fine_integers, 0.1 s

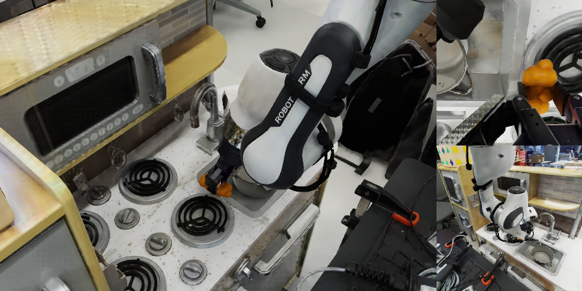R 621 -26 127, 28 11 -95, -14 99 8, 36. Camera 241 400 804, 47 -53 -70, -75 -67 0
62123,-2603,12692,-1788,28470,1369,3563

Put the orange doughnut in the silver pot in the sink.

61961,-5794,13617,-2204,28642,1376,5
